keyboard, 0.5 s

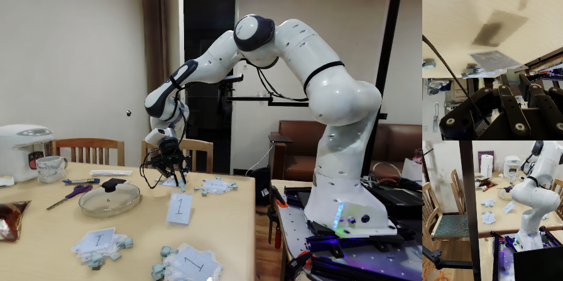R -104 308 688, 36 59 -72, 93 -13 35, 22. Camera 417, 0 23 97, 100 -1 0

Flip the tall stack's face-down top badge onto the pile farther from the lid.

> a6 f32 w22 i26 q4 j13 x21
